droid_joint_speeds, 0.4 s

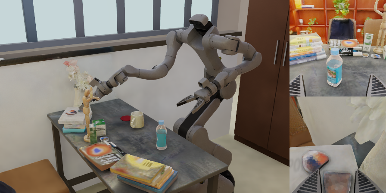R joints -18 17 8 -76 12 -45 -53, 743 -310 115, 60 -50 -63, -64 -77 0, 65. L joints 127 -4 -9 -163 -6 17 -6, 340 268 199, 93 1 -37, 2 -100 0, 119. Camera 1450 1490 868, -52 -78 -34, -83 56 0

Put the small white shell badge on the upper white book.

[-0.25, -0.06, -0.14, -0.77, 0.13, -0.84, 0.20, 0.41, 0.00, 0.00, 0.00, 0.00, 0.00, 0.00, 0.00, 0.01]
